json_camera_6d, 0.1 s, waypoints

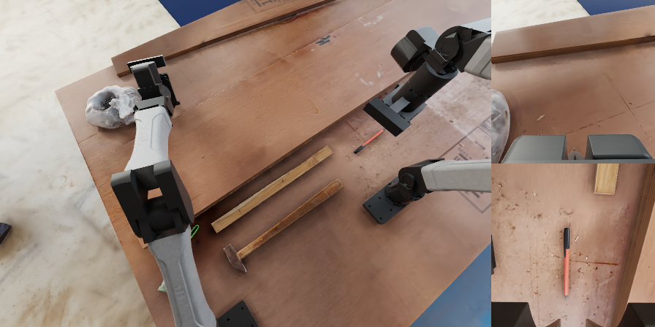R 404 -133 583, 1 38 93, -61 -73 30, 28. L -263 -216 719, -23 -53 82, 96 -26 10, 0. Camera 584, 0 -38 -93
{"right": {"position": [0.404, -0.133, 0.583], "rotation": [-0.791, 0.569, -0.224, -0.611, -0.731, 0.303], "gripper": 0.028}, "left": {"position": [-0.263, -0.216, 0.719], "rotation": [-0.163, -0.808, -0.566, 0.959, -0.264, 0.100], "gripper": 0.000}}

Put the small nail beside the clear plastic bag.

{"right": {"position": [0.404, -0.133, 0.583], "rotation": [-0.791, 0.568, -0.225, -0.611, -0.733, 0.299], "gripper": 0.030}, "left": {"position": [-0.263, -0.215, 0.719], "rotation": [-0.159, -0.813, -0.560, 0.960, -0.259, 0.105], "gripper": 0.016}}
